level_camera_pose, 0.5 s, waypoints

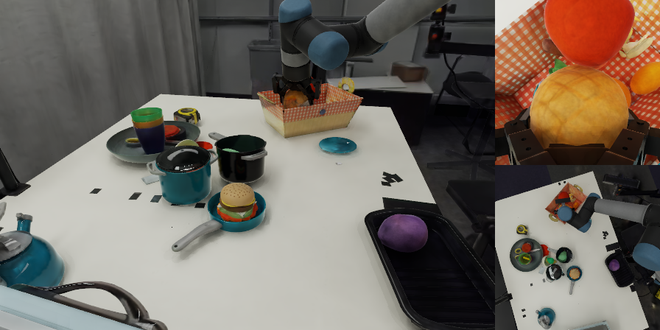R 145 315 943, 13 91 40, 93 3 -37, 70. Camera 403, -1 49 87, 100 1 0
R536579486513591540593503463070

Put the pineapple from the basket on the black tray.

R535574483513591540593503463029
